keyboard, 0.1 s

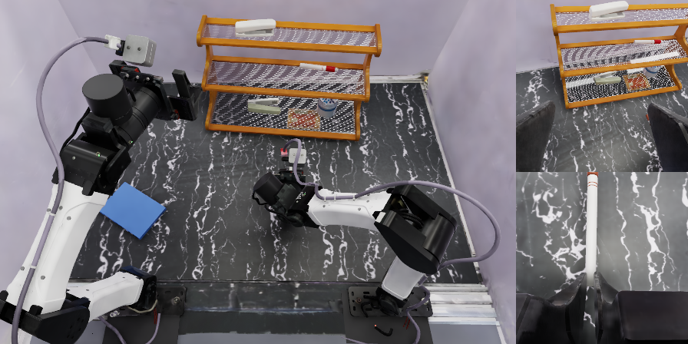R 73 890 479, 9 57 82, 100 -4 -8, 9. L -169 518 513, 35 11 93, 94 -12 -33, 92. Camera 946, -1 86 52, 100 2 0

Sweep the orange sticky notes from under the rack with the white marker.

R> d12 f1 w6 x9
